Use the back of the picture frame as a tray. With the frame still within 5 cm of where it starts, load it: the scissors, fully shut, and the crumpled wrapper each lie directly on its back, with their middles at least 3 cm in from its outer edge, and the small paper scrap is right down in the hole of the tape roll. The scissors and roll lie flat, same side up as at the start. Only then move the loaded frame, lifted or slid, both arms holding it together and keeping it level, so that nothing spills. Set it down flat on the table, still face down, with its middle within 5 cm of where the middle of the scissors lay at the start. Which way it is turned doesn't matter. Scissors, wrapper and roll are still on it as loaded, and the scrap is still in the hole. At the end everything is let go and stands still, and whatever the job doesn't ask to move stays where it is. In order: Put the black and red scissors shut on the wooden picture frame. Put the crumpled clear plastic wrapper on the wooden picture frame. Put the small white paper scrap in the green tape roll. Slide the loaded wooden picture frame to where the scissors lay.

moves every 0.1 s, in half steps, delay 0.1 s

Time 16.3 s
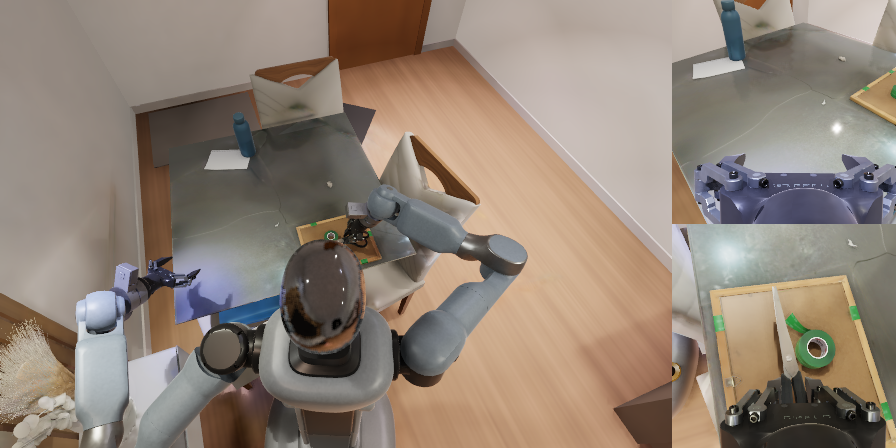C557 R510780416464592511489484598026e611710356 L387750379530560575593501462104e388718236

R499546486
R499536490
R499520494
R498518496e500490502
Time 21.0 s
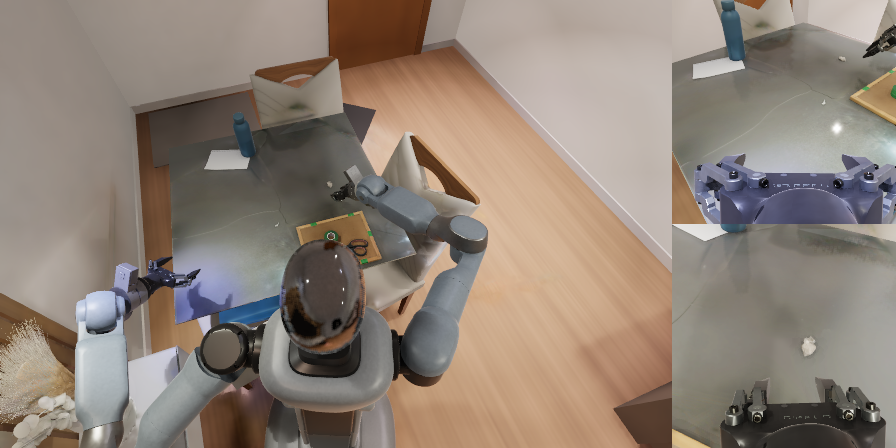C557 R500784478460573556579497561050e590709372 L387750379530560575593501462104e388718236

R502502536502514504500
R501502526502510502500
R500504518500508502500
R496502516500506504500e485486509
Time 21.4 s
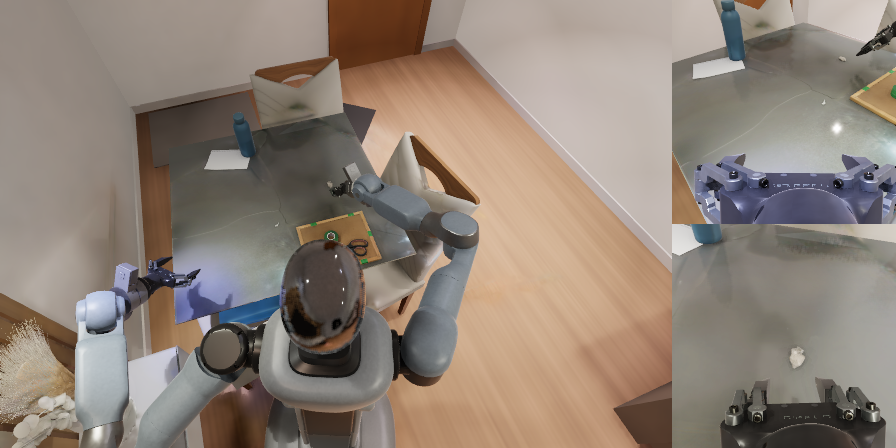C557 R500784482463572558583497556050e586708374 L387750379530560575593501462104e388718236

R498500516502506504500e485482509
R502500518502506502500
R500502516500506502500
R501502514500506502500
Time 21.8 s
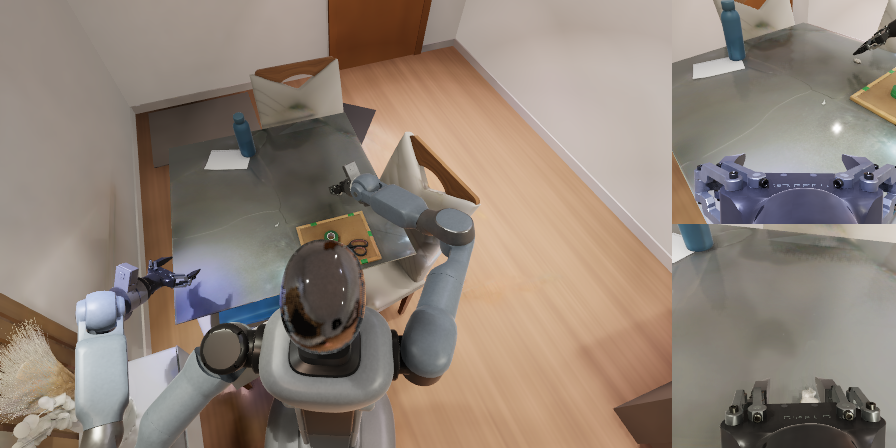C557 R500785486463571560585499553050e584707375 L387750379530560575593501462104e388718236

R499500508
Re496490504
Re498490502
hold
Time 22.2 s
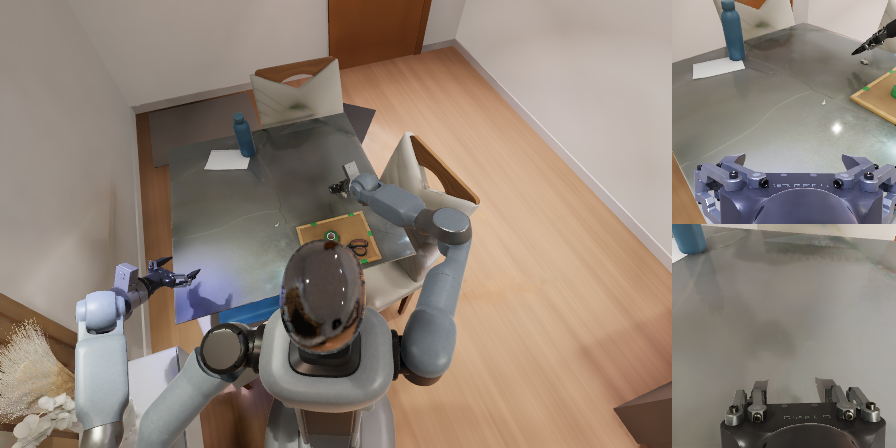C557 R500785486464571561586500551050e583707376 L387750379530560575593501462104e388718236

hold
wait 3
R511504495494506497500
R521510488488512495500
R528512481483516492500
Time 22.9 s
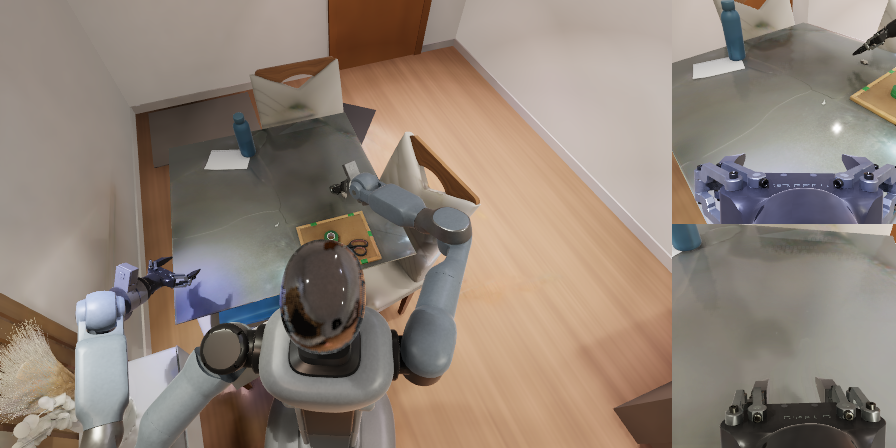C557 R503787485470575559589500545050e582705376 L387750379530560575593501462104e388718236

R533514475479518492500e487472507
R530516479479518492500e479468512
R534516485479518488500
R525522495485512492500
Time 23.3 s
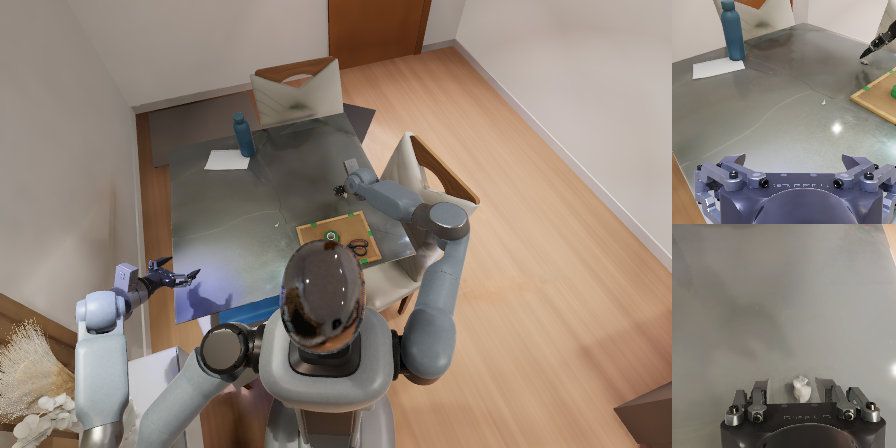C557 R509790481481585550594501534050e579702377 L387750379530560575593501462104e388718236

R514522501492506497500
R510528505e477488508
R501534506e473488509
R503520510
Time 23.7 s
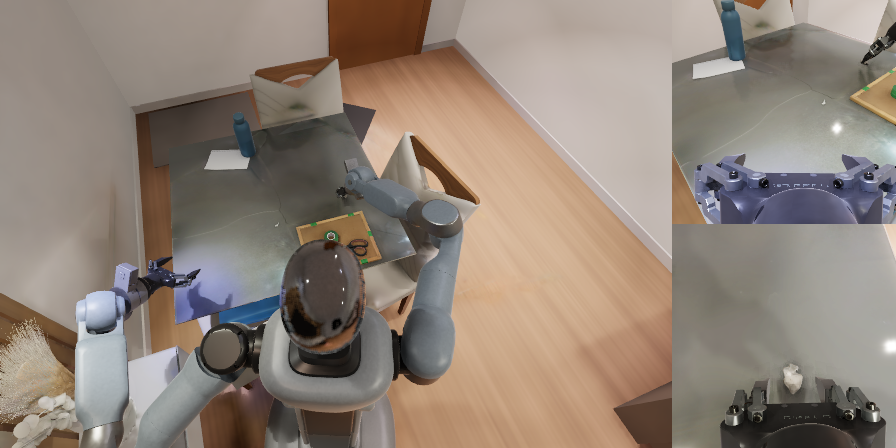C557 R510795482483586547595501532050e575701379 L387750379530560575593501462104e388718236

R505510509
R502506502500502498460
R500506498500500498460e494492501
R498504498500500500462e496490502
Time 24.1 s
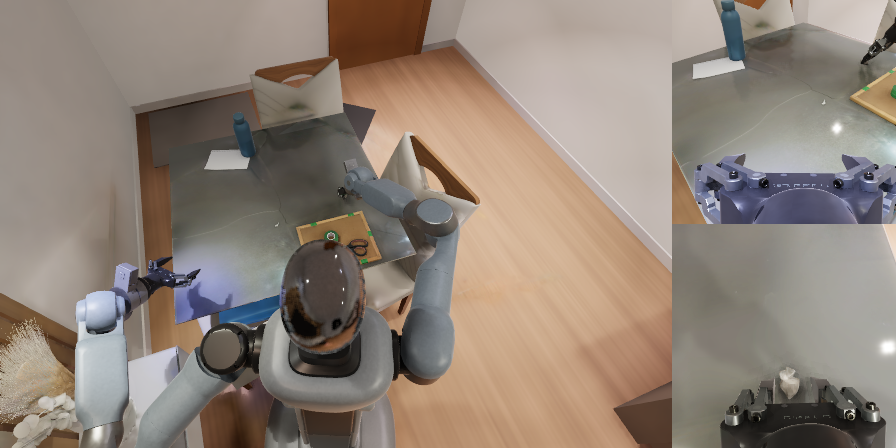C557 R510796483484586548595500532019e573701379 L387750379530560575593501462104e388718236

R500500500500500500481
R498500498500500500485
R498502498500500500485
R498502498500500500485
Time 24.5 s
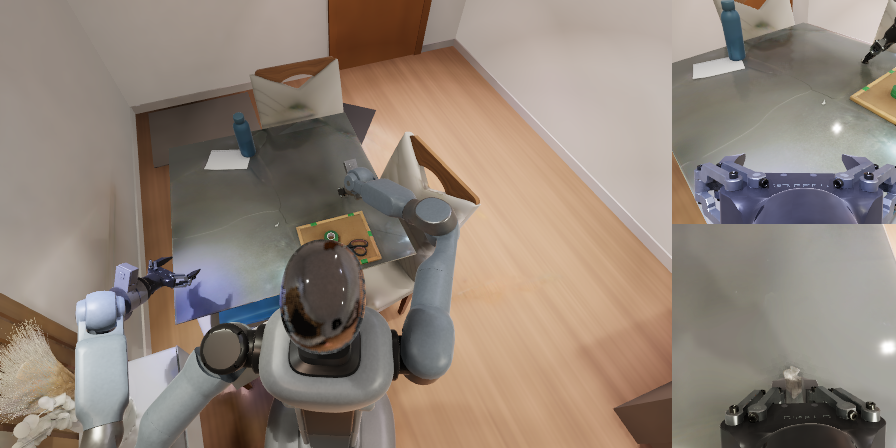C557 R510796483484586548595500532017e573699380 L387750379530560575593501462104e388718236

R500482496
R499462494
R499442486
R497436476
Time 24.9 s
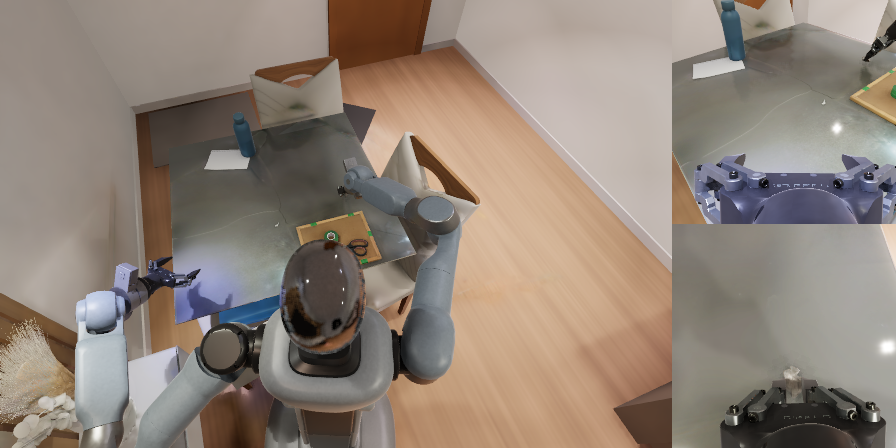C557 R511790481484586548595500531017e575696379 L387750379530560575593501462104e388718236

R493446471e519446492
R493456473e511446493
R501476486
R502492496
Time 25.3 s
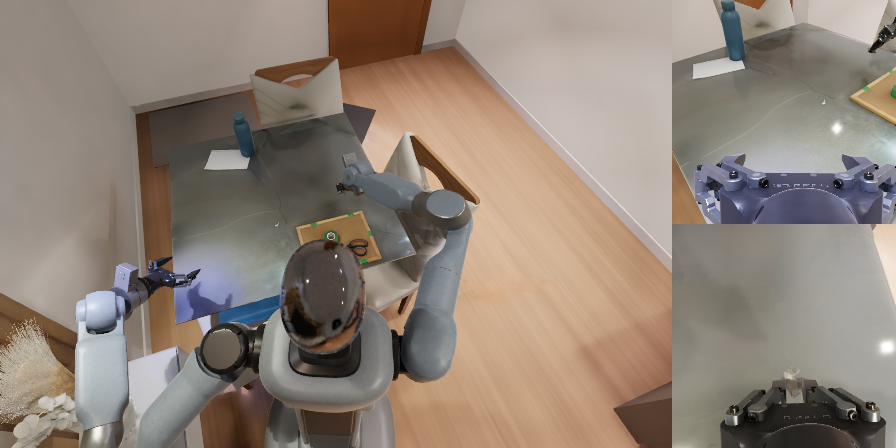C557 R509781477484586548595500532017e578688378 L387750379530560575593501462104e388718236

hold
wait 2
R508498477500490500490
R513496453500480500490
R519494436500474500490
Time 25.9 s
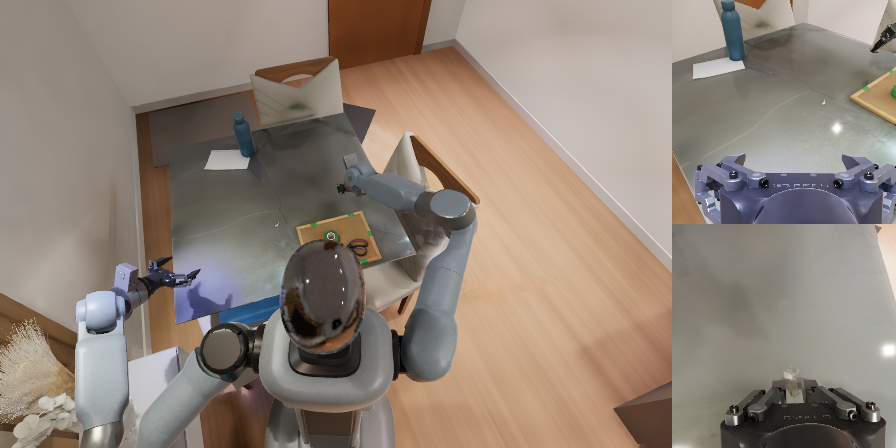C557 R511781473481586547593500538017e582685375 L387750379530560575593501462104e388718236

R514494427498470500490e549452469
R511494435498474500490e533448473
R514490439500474498490
R515492431500470500490
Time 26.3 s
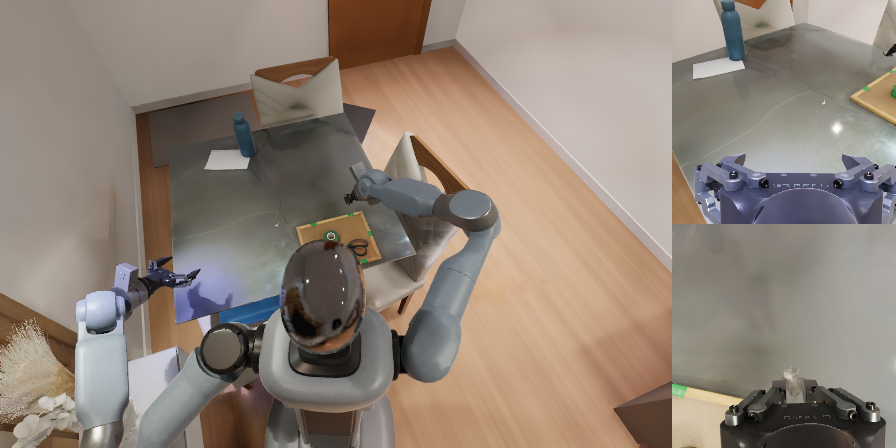C557 R514779458471586541581500558017e593677369 L387750379530560575593501462104e388718236

R515496437500474500490
R513500437500474500490e523458472
R511500431500468502490e519454472
R515500451500478498490
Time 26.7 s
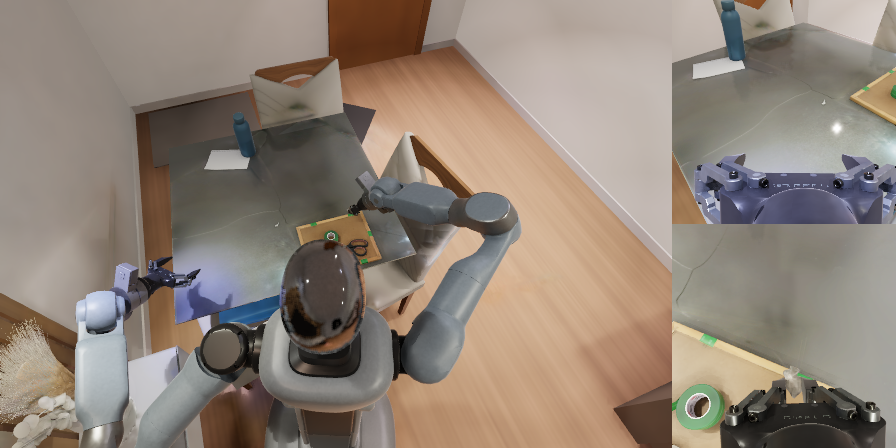C557 R517779445463586535568500573017e598673364 L387750379530560575593501462104e388718236

R510522477498492498490
R499538488
R503546490
R503536494e487500511
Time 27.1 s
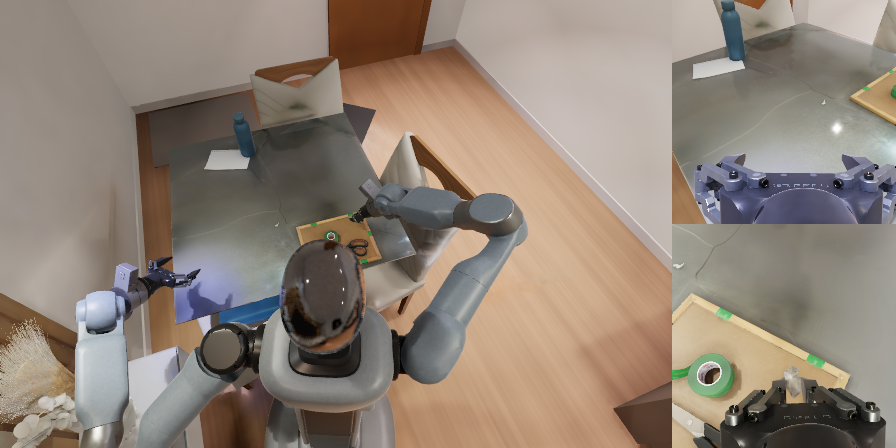C557 R517786442462587533566501575017e599671364 L387750379530560575593501462104e388718236

R502518498e483488508
R504512502
R502512504
R500518502
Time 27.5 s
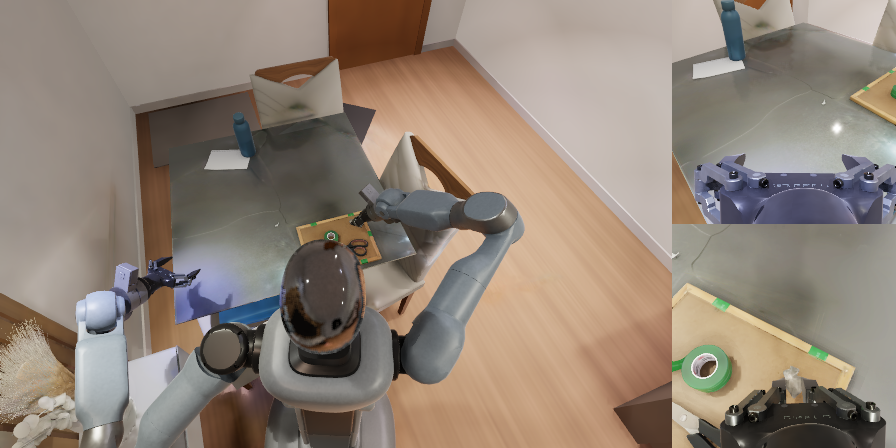C557 R517789442462587533566500575017e597672365 L387750379530560575593501462104e388718236

R500518500
R502516502
R502514502e489496507
R502510502e487494505
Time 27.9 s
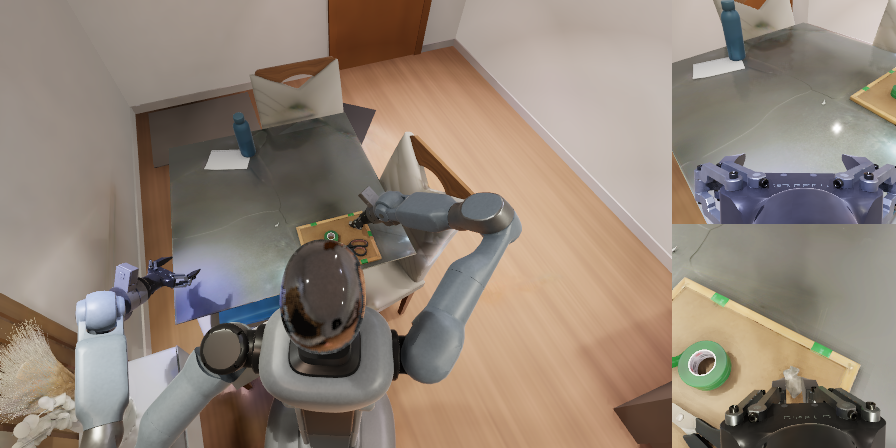C557 R517792441462587533566501575017e596673366 L387750379530560575593501462104e388718236

R502506504
R502502504
hold
hold
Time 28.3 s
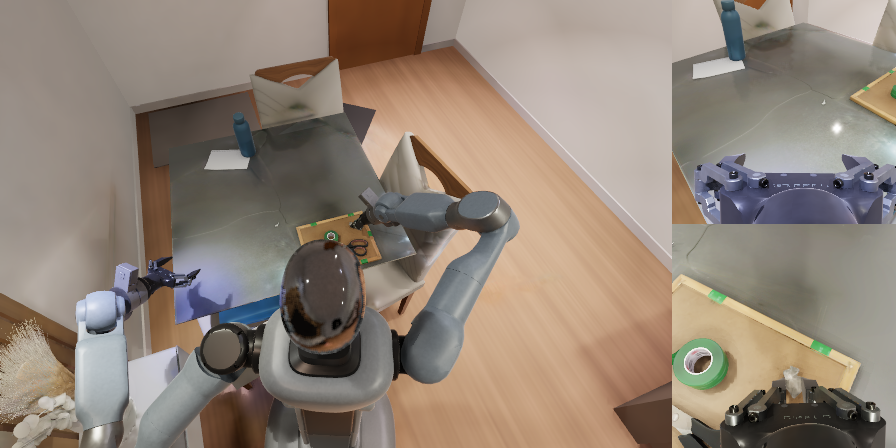C557 R518793442462587533566500575017e595673366 L387750379530560575593501462104e388718236

hold
R500500502500500502516
R500500502500500500516
R502500502500500500513
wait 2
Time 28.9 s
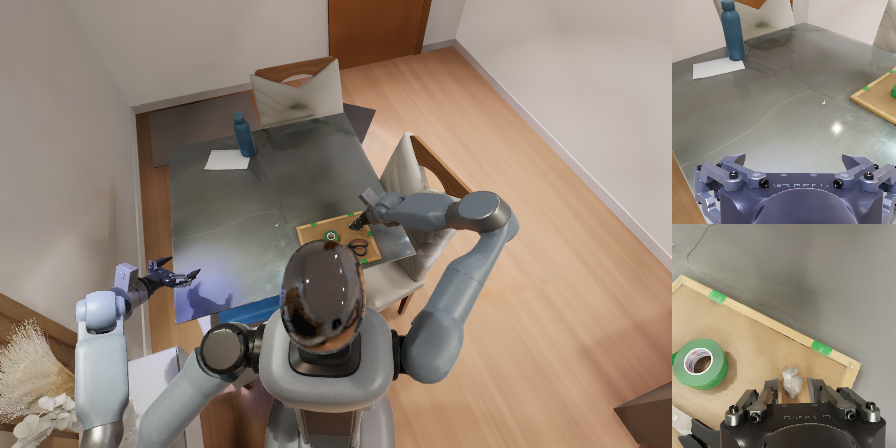C557 R517793442462586533566501575031e595672366 L387750379530560575593501462104e388718236

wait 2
R500474500
R502448498
R514430477500498500525
R527432453500496498525
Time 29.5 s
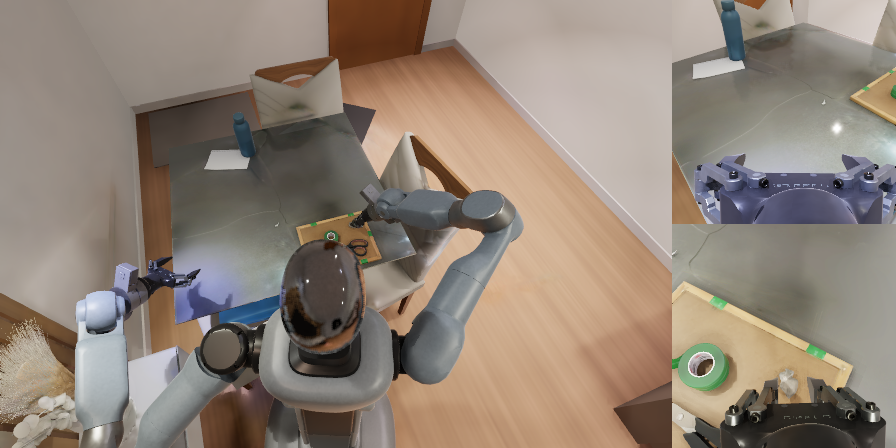C557 R520783440462587533566500575046e599668361 L387750379530560575593501462104e388718236

R537462437498494498517
R535490433496492498500
R535504435496494498500
R532500439496494498500
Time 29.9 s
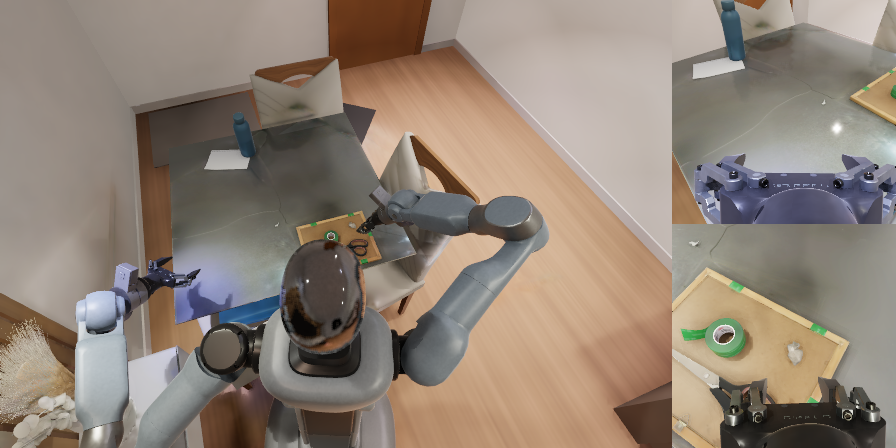C557 R528780428463588530563500578056e606662352 L387750379530560575593501462104e388718236

R535500435496492498500e524478460
R534502441496494498500e520476462
R532506445498494498500
R527510451498494498500
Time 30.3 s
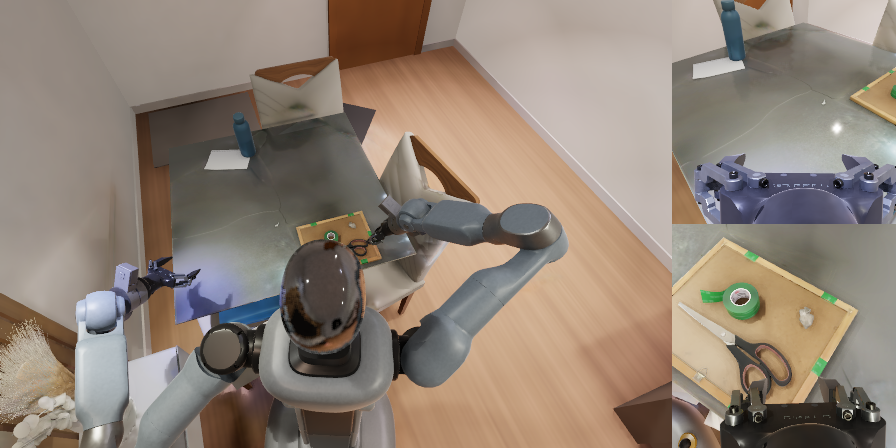C557 R535781418464589527559500580056e611660346 L387750379530560575593501462104e388718236

R521510456
R516506465498496500500
R511504475e499486490
R508506481e494484495
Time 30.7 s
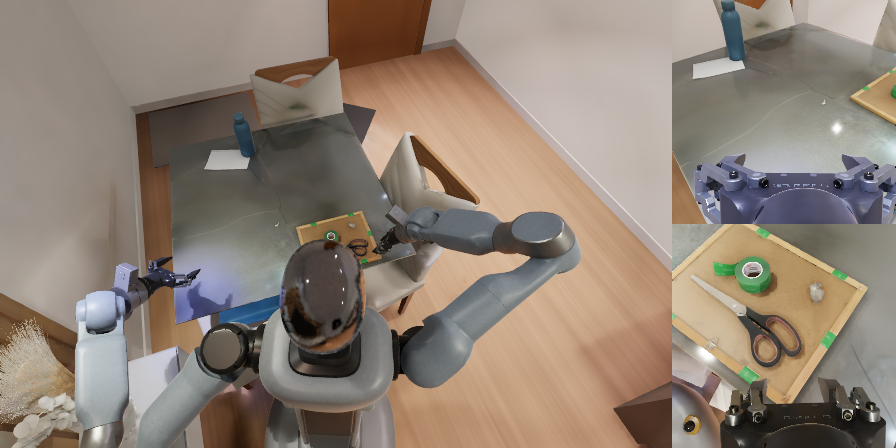C557 R540783411464590525558500582056e614659341 L387750379530560575593501462104e388718236

R506506481498498498500
R506506483
R505504486
R505504486
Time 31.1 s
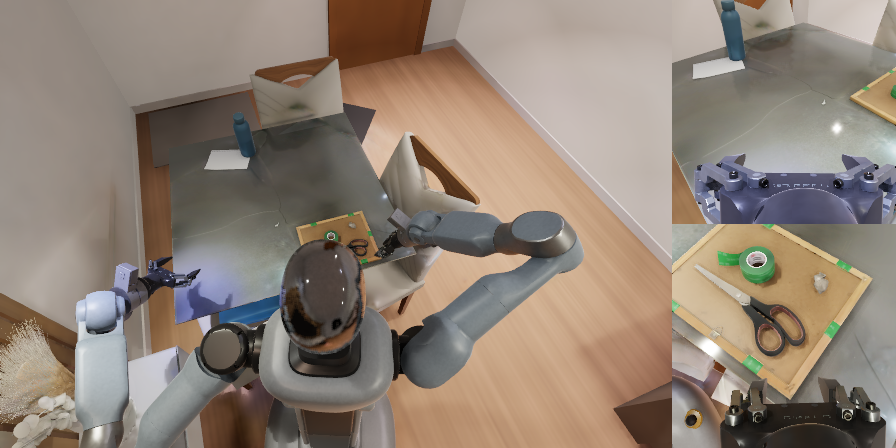C557 R542784408465590524557501582056e614658340 L387750379530560575593501462104e388718236

R505504486500498500500
R503504488
R499502492e494492501
R496500496e492490503
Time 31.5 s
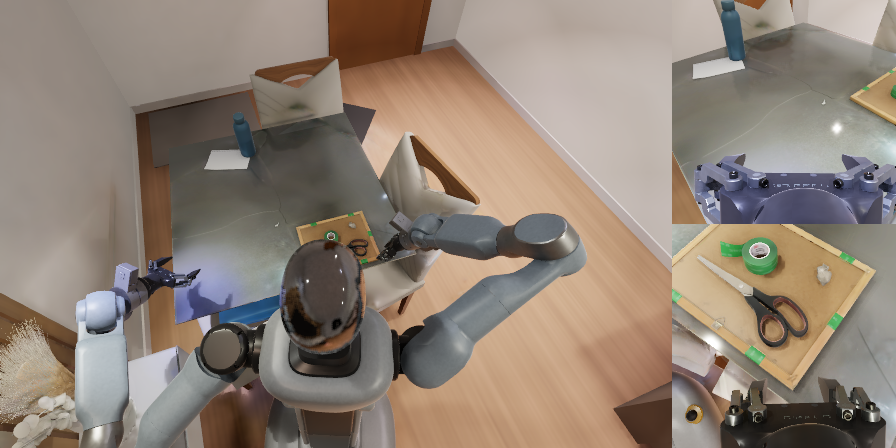C557 R543785407464590524557500583056e615657340 L387750379530560575593501462104e388718236

hold
hold
hold
hold
hold
